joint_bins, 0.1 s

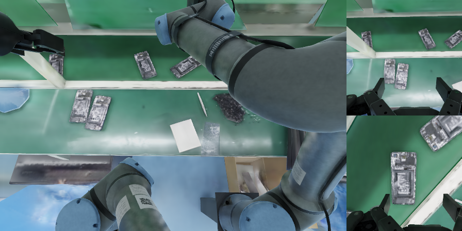R joints -65 -119 -87 -64 89 76, 654 -77 111, 1 -1 -100, -78 -62 0, 87. L joints -46 -54 -111 -83 71 40, 375 303 418, 47 2 -88, 1 -100 -2, 88. Camera 76 -4 749, 39 1 -92, 1 -100 -1

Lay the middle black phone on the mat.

128 124 129 131 128 128 253 128 128 128 128 128 128 255
